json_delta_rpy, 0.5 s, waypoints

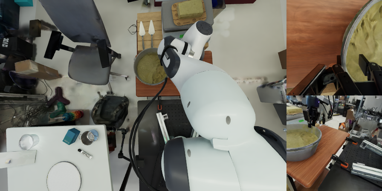R 568 77 122, -3 20 -98, -11 97 20, 36. Camera 298 204 844, 8 8 -99, 0 -100 -8

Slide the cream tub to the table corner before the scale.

{"arm": {"position": {"x": 6.8, "y": -1.5, "z": -17.4}, "rotation": {"roll": -0.5, "pitch": -0.6, "yaw": 0.9}}}
